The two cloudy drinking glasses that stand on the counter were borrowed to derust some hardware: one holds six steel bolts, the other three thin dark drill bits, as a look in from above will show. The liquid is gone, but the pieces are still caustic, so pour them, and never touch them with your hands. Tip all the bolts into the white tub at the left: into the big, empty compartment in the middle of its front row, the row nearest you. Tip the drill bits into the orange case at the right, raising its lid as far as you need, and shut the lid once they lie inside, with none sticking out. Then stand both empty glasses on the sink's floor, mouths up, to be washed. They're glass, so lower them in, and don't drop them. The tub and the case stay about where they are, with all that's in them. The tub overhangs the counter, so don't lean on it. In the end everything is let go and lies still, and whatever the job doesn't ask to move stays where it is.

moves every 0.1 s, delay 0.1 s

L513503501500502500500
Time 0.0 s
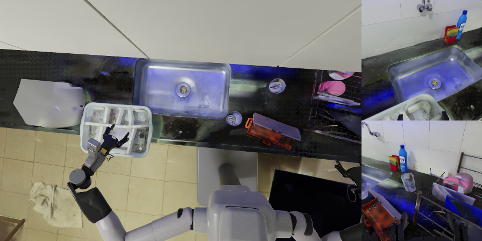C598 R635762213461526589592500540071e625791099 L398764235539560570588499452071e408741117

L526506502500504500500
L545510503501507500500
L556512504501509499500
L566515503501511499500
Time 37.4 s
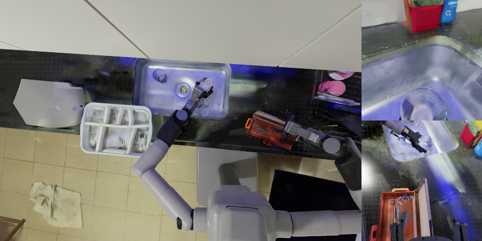C598 R574790248440571536543490590070e656749156 L492845297545554571585500447065e424772189

L500502499
L500502499
L500502499
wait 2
R501512500 L500502500500500500514
R501523500 L500502500500500500507
R500529494500499501500 L496490494500500501506
R499529489 L492478489
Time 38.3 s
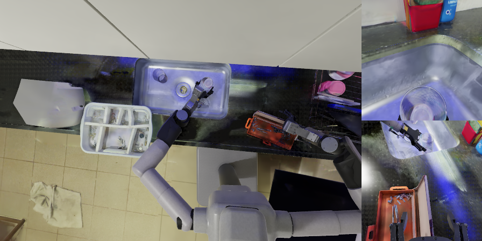C598 R574796249439571537543490590070e656749155 L492846296545555571585500447069e423772189

R497516478501498502500 L490462489
R500500500500500500500 L500500500500500500500
R500500500500500500500 L500500500
L504504496
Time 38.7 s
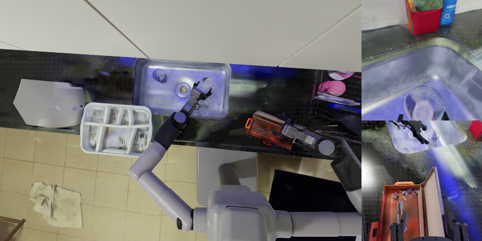C598 R574801245438570536542491590070e657751152 L489842294544555571585501447070e420769186

R499501495 L503498498
L502503501
L503505502
L503504502
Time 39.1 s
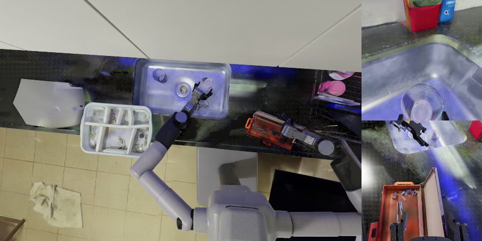C598 R574801245438570536542490590070e657751152 L490844294544556571585501447070e421770187

L502502500
hold
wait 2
R498498489501499501500 L500499499497504502500
R496497477502497503500 L499498498494508503500
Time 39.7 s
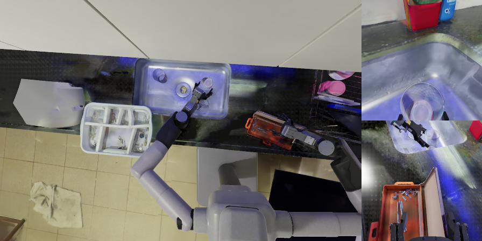C598 R574801244438569536541489591070e657751151 L491846294544557569584500446070e422770188

R496498470502496505500 L495491501493507504500
R498500468502496506500 L493484505494506505500
R499505467502495506500 L493475503495505505500
R500509468502494506500 L491469500496503505500
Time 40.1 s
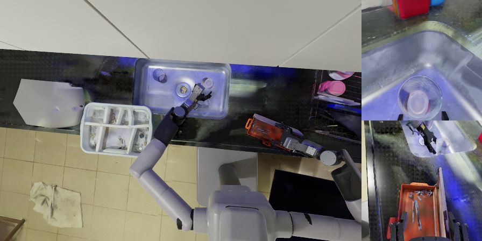C598 R572800233431564535536488593070e657755139 L489846291547568556578498437070e422766189

R501514470502495506500e493517467 L491460497499501503500
R501518471502496506500e491518468 L492456495
R500517478502496507500 L494446497503499498500
R501519482501496506500 L496437499504499497500
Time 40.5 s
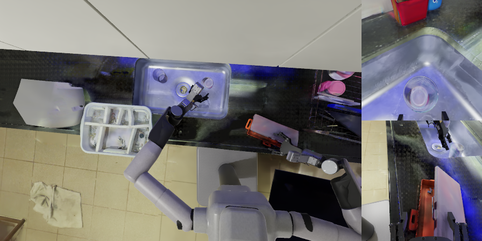C598 R572806221423556531529487595070e654760127 L485834287544573552577499436070e418759186

R503521486500497504500 L496426500506498496500
R504519489499498503500e496508492 L496420499507498495500
R503518492499499502500e497510495 L492419493508498495500
R503515496501499503500 L487421489508498495500
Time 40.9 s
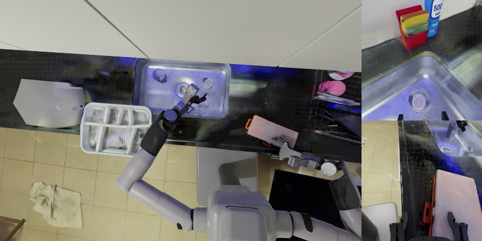C598 R573813215419552527524488596070e653762123 L483809284546568556578498438070e412753178

R502509498 L482432484507497496500
R503507499 L480439481507497496500
R508495497 L483455483506498497500
R513483495 L487466488505499498500
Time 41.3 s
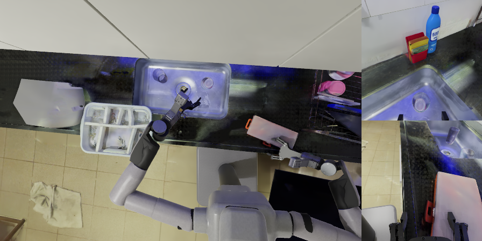C598 R573814214417549527523487596071e652763121 L476787277547562563580499441070e406749165

R522470495500505500500 L494480494503499498500
R528463494501507500500e480514464 L498487499
R538464491501512501500 L501491501
R544464491503516502500 L501491502
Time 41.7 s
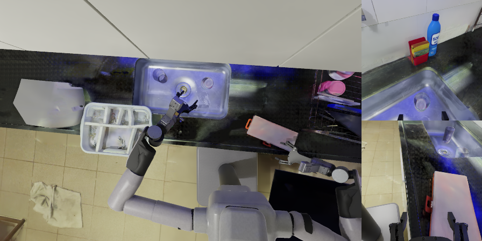C598 R582803210419550531529489595071e646767111 L474782274547560564581499442070e405749160

R545468490502517501500 L501491502
R543470489501516501500 L501494501
R533477491501512501500 L501497500
R525484494501509500500e487493485 L500498500
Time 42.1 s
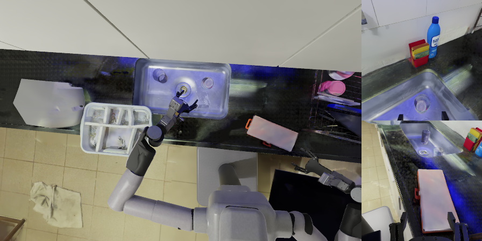C598 R598791206426547548548488587071e635770097 L474781275547559565581499442070e405749160

R513492497500504500500e495492492
R506499499
hold
hold
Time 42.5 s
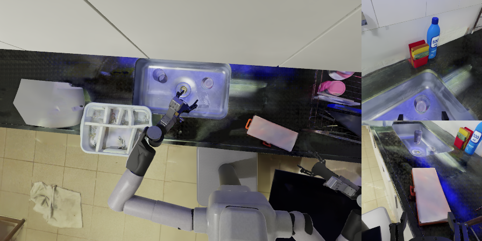C598 R603788205428547552553488584071e633769093 L474780275548559565581499441070e405749160

hold
hold
hold
hold
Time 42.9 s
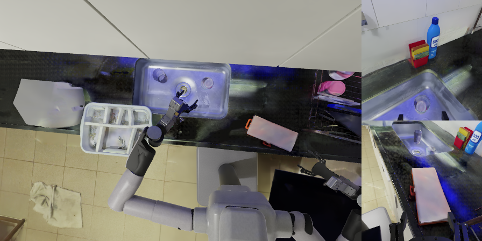C598 R603788205428547552553488584071e633769093 L474780275548559565581499442070e405749160

hold
hold
hold
hold
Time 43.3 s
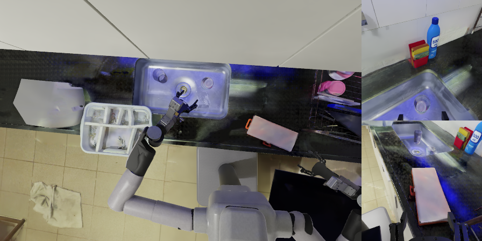C598 R603788205428547552553488584071e633769093 L474780275548559565581499442070e405749160

hold
hold
hold
hold
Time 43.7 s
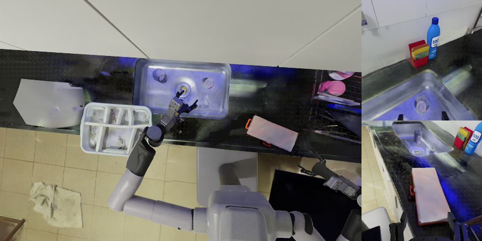C598 R603788205428547552553488584071e633769093 L474780275548559565581499442070e405749160

done
